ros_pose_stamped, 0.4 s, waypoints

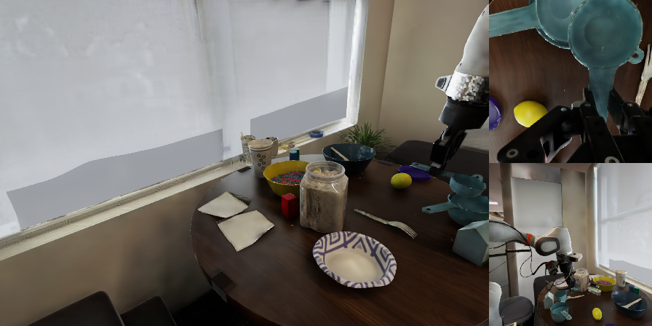R 396 -84 125, 17 1 -99, 10 99 3, 20. Camera 299 608 420, 68 -62 -39, -69 -71 -9
pose: {position: {x: 0.3962, y: -0.0841, z: 0.1247}, orientation: {x: 0.052, y: 0.995, z: 0.008, w: 0.085}}
gripper: {position: 0.0202}

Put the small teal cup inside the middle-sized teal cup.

pose: {position: {x: 0.3838, y: -0.1039, z: 0.1164}, orientation: {x: 0.051, y: 0.994, z: -0.005, w: 0.096}}
gripper: {position: 0.0000}
